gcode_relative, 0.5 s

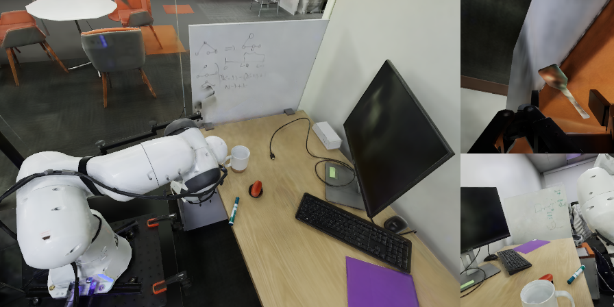R 401 409 -195, 49 20 -84, -39 92 -1, 60. Camera 230 -324 892, 27 62 -74, 95 -31 8

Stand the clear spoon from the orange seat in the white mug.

G91 G1 X1.2 Y0.7 Z-4.5 A0.0 B0.0 C0.0 S59.1
